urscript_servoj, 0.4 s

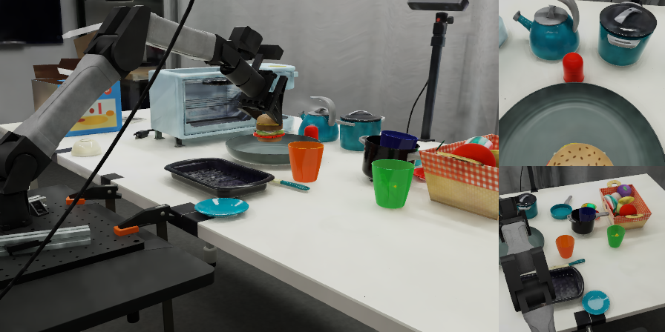R joints 7 140 125 -20 0 0, 645 75 102, 82 9 -57, 11 -99 0, 59. Camera -220 -892 328, 62 74 -26, 77 -64 0
servoj([0.1163, 2.4440, 2.1832, -0.3434, 0.0027, -0.0015])
rq_move(51)

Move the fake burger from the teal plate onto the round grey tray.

servoj([0.1291, 2.4563, 2.1613, -0.3258, 0.0014, 0.0028])
rq_move(192)
